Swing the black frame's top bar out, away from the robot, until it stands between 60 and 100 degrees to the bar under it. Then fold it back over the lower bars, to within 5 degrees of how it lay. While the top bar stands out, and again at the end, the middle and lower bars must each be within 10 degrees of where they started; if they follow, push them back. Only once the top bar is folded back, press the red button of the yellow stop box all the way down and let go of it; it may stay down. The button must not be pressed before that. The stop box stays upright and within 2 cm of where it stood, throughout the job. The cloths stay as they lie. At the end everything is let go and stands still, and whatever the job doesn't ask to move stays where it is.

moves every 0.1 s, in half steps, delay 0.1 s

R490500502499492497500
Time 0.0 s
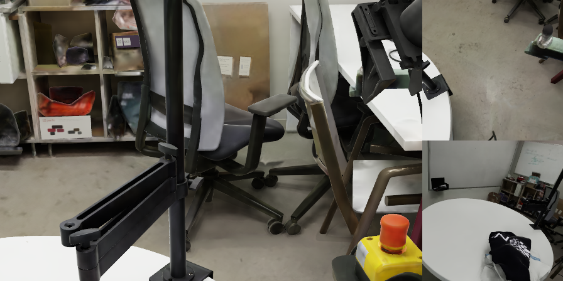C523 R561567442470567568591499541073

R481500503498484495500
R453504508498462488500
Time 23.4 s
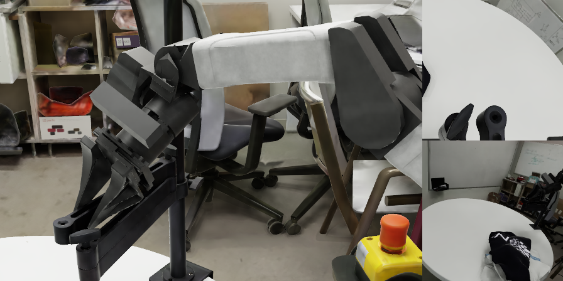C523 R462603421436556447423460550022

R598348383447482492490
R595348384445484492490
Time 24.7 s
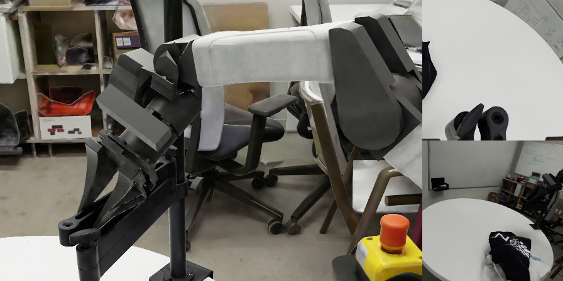C523 R463603420438557446421457544022

R495482491
R496482490
R496482490
R496482490
R496482490
R496482490
R496482490
R496482490
R495480491503500503514
R492480492503500503514
R496474490503500503521
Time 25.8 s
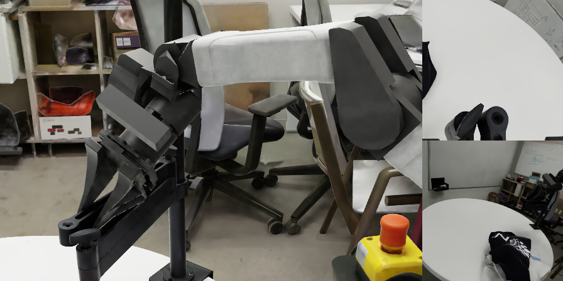C523 R462603420438557446422456544027

R504472485500500500511
R520454483502502496510
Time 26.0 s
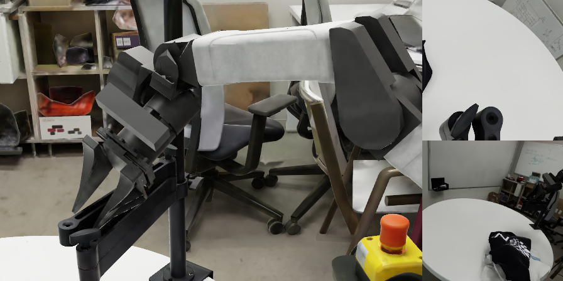C523 R461602421437556447423454543036

R538438482499504493505
R577420492502514481505
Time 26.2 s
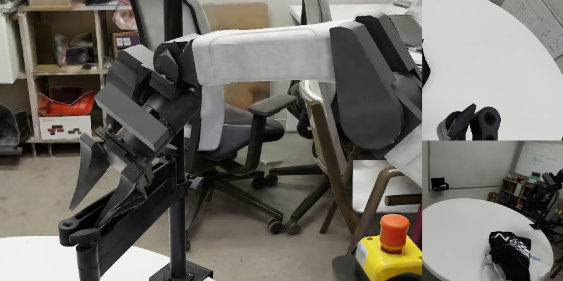C523 R461602421436557448423453543039

R618398503501524472505
R668390515500538459505
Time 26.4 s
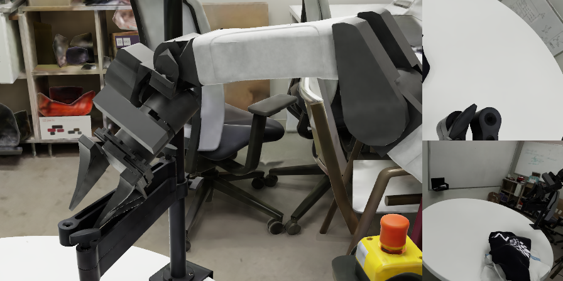C523 R461602421437560451423451541039

R714382524497550446505
R764378532492564433494
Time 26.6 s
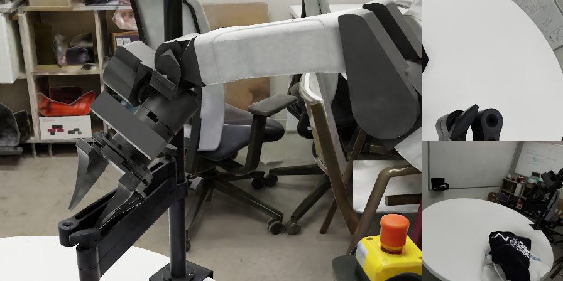C523 R461602421436563456423449538039

R815372541491578424494
R864368544493586419488
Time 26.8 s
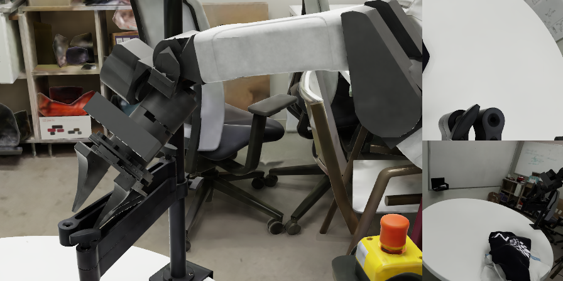C523 R467600421439568460422456544036

R836400554503584423485
R725462555522562444489
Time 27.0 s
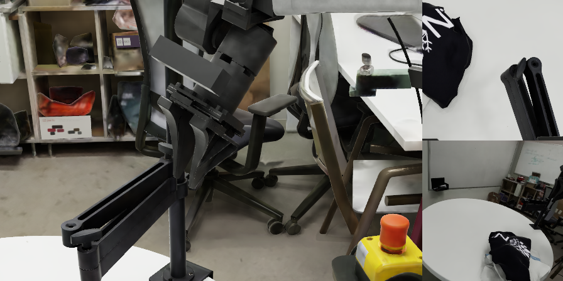C523 R501585423449580469428479566021

R670510540525548447492
R660508538529544452483
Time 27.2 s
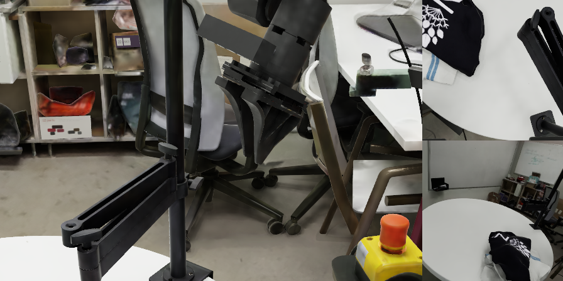C523 R519584423460588475435492576011

R658478548539544460500
R652456552546542468500
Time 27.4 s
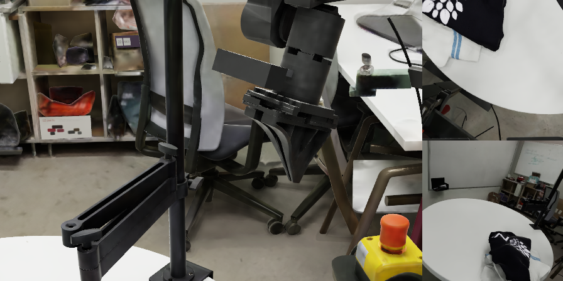C523 R532588421475594477442504581002

R643456548547540470500
R617466541545532476500
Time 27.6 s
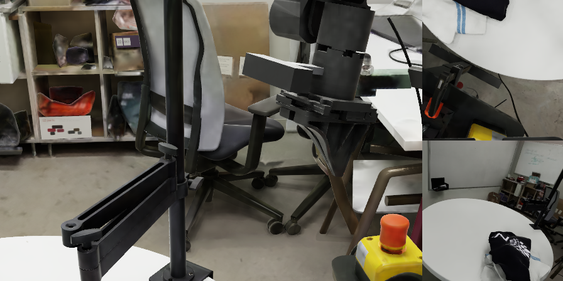C523 R545585421484598485451506587000

R596476541542528479500
R562478544538520488500
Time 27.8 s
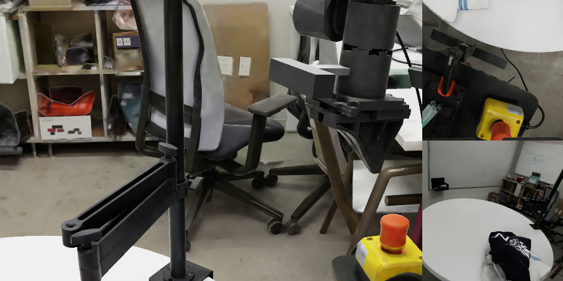C523 R556584419493599489459507591000

R538478549536514496500
R515480552533508503500
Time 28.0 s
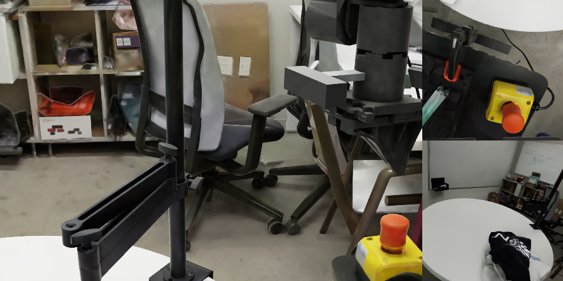C523 R561584418500600492464507593000

R501482553531504509500
R493484551529502513500
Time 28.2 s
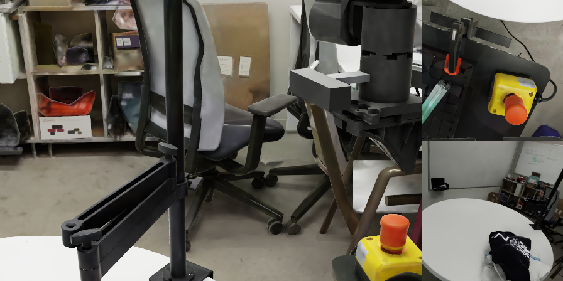C523 R563584418502600493465507594000

R491484553529500514500
R489484552529500514500
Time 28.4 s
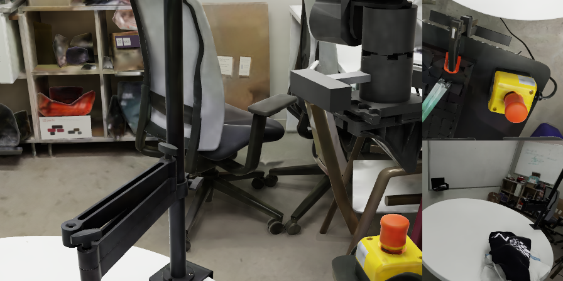C523 R564584418503600493466507594000

R488482554529500514500
R483486549527498514500
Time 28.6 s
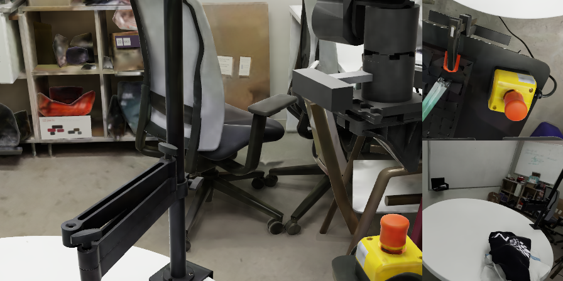C523 R565583419503600495467506594000

R479492543523496512500
R478498536518496510500
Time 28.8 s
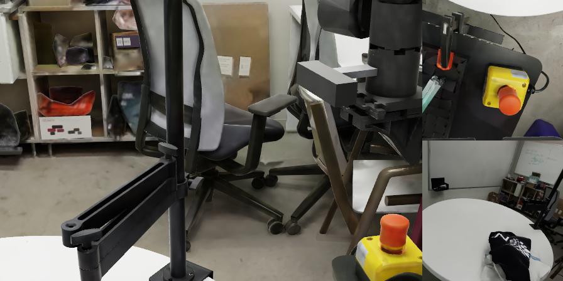C523 R565582421501600499467501594000

R481500529512498507500
R485500520508498506500
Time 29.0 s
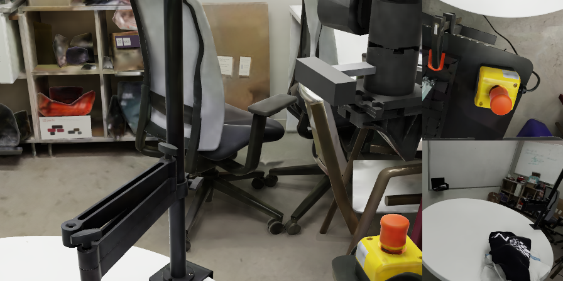C523 R564581423499600503466497594000

R491500511505500504500
R496502505
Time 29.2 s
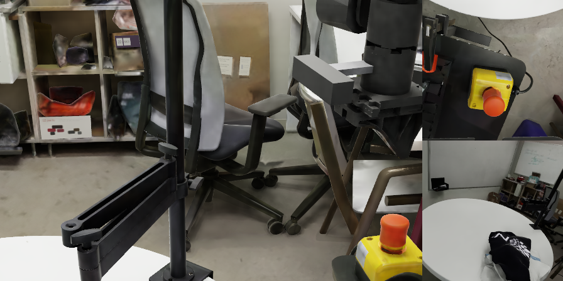C523 R563581424498600506466494594000

hold
hold
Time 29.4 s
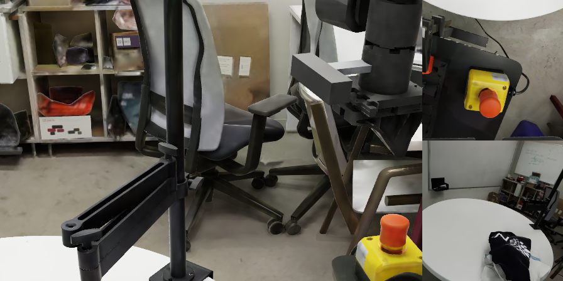C523 R562581425497600507466492594000

R502502496
R502500496
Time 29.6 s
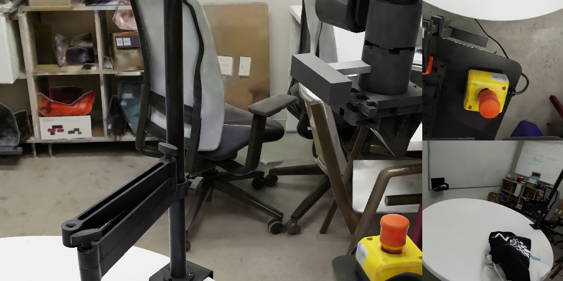C523 R562582425497600507466493594000

R502500496
R502500496
R502500496
R502500496
R502500496
hold
R503516499496500498500
R504530502494500498500
R504558506489498495500
R499578513487498495500
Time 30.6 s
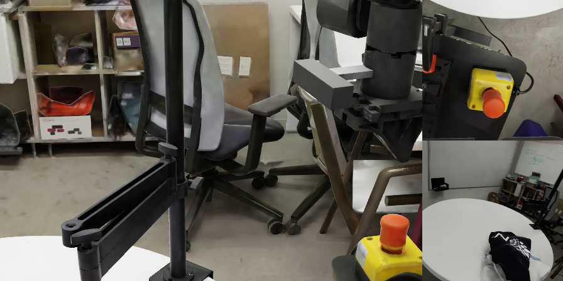C523 R564584424499600504466495594000

R495592517488496497500
R490596519492496499500
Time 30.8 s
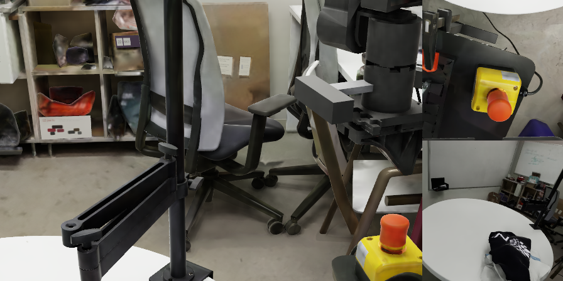C523 R565589424502600500467500594000

R486580518498494504500
R482564521502496505500
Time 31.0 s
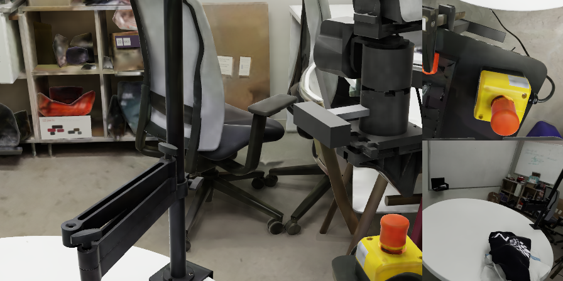C523 R566596424504600496467505594000

R481550518503496508500
R483540514501498507500
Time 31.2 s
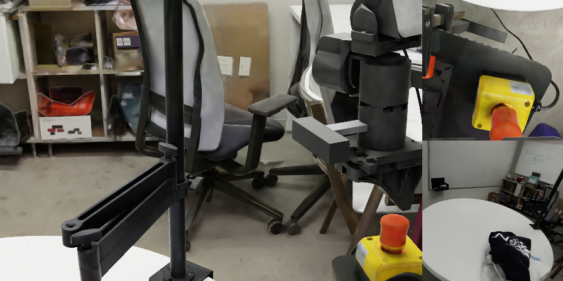C523 R566601424504600496466505594000

R484544502495498507500
R484548491487498505500
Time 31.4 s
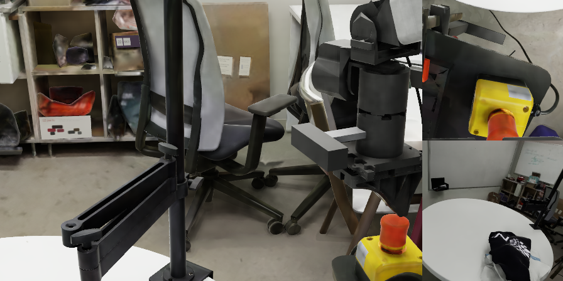C523 R565603425503600496466504594000

R484554482482498506500
R483554478481498505500
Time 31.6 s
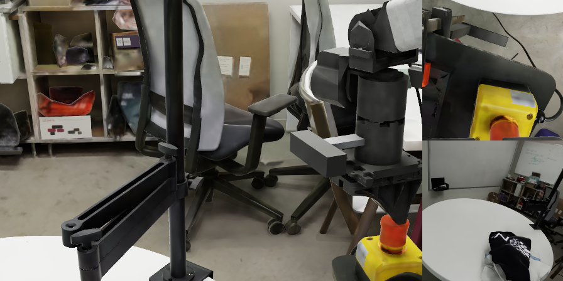C523 R565605424502600494466506594000

R484560471478498506500
R484568465473498506500
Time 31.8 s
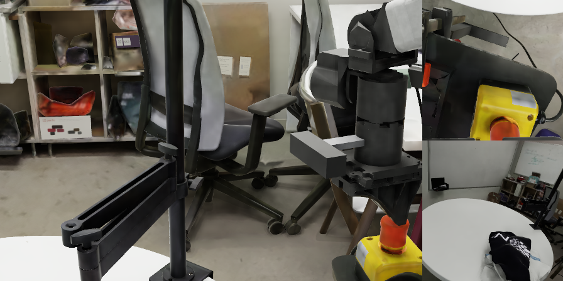C523 R565605424502600494466507594000

R485574459470500505500
R483576454467500506500
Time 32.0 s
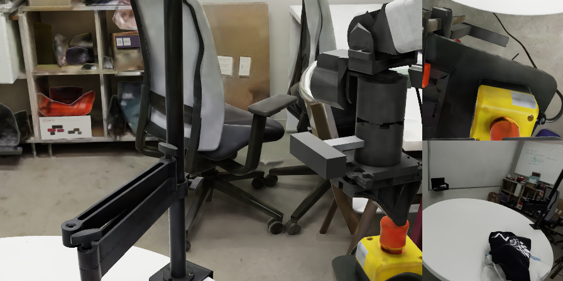C523 R565606424503600494466507594000

R484574452466500507500
R484576450466500507500
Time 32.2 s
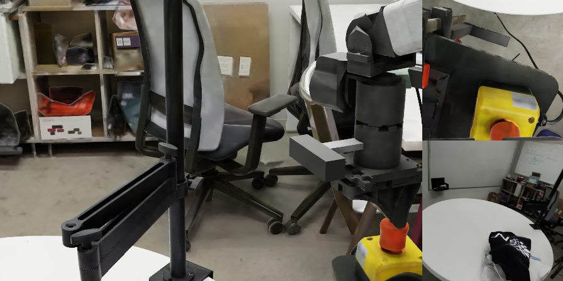C523 R565606424503600493466507594000

R484550471480498507500
R485520496493498506500
R488490508500498504500
R491458522510498502500
R489422521515498506518
R489390521520498509518
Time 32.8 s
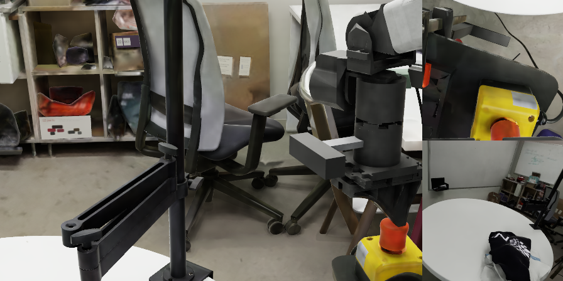C523 R565605424502600494466507594001

R495378513522498509540
R501378503519498506524
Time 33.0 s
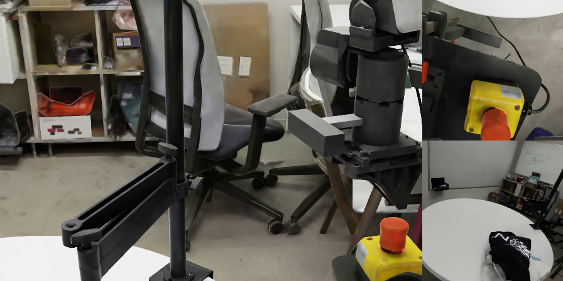C523 R563597426499600499466500594025

R503406497514498504539
R504430495508498501521
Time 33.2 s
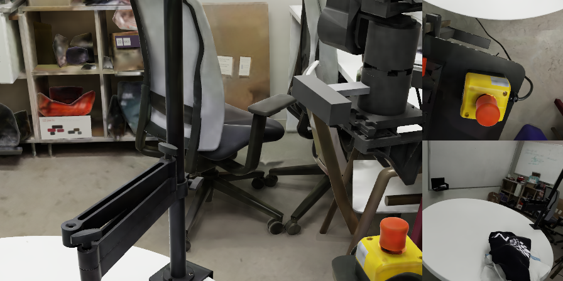C523 R563587427496600505466494594050

R505458493504498500520
R503470497503498497505
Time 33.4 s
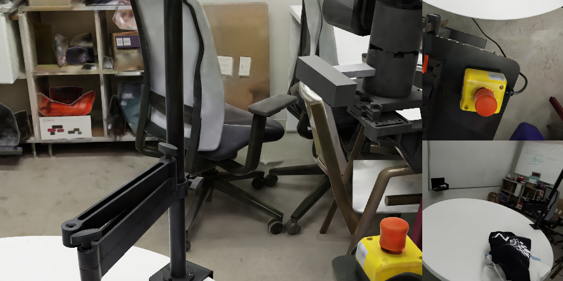C523 R564583427495600507466492594070

R500478500504498500505
R498482504
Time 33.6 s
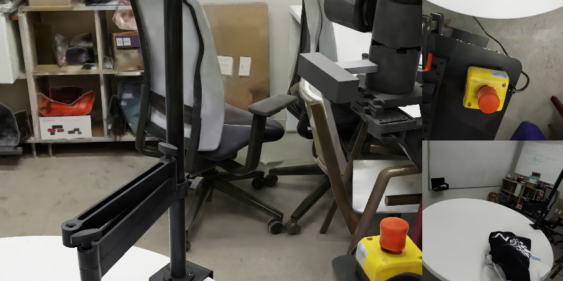C523 R564582426496600506466493594074

R496484505506498501500
R496484505506498501500
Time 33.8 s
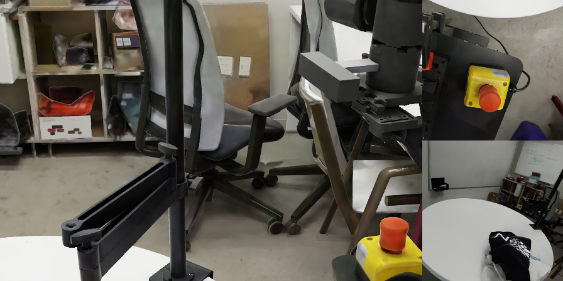C523 R564582426496600506466493594074

R495484507506498501500
R494486504506498502500
